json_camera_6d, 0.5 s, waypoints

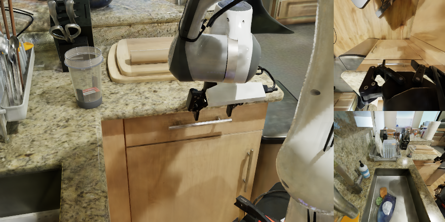R 124 16 987, -5 68 73, -98 11 -17, 89. Camera 555, 0 -84 -54
{"arm": {"position": [0.124, 0.016, 0.987], "rotation": [0.201, 0.720, -0.665, -0.978, 0.114, -0.172], "gripper": 0.089}}

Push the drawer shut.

{"done": true}
